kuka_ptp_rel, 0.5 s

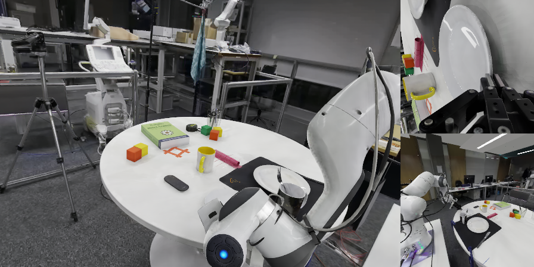R joints 47 56 8 -90 -62 104 57, 502 353 22, 48 -69 -54, -31 44 -84, 4. Camera 172 851 560, 66 -65 -38, -66 -74 11

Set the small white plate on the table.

PTP_REL {A1 -0.01, A2 0.20, A3 -0.01, A4 0.11, A5 -0.06, A6 0.05, A7 0.07}
GRIP(0.0)
